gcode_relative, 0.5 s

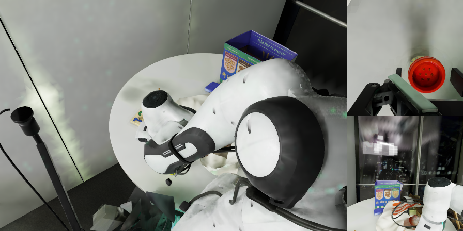R 225 199 52, 8 -13 -99, -55 -83 7, 71. Camera -213 -4 868, 60 28 -75, 44 -90 2

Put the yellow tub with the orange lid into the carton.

G91 G1 X0.0 Y0.0 Z0.0 A0.0 B0.0 C0.0 S71.5
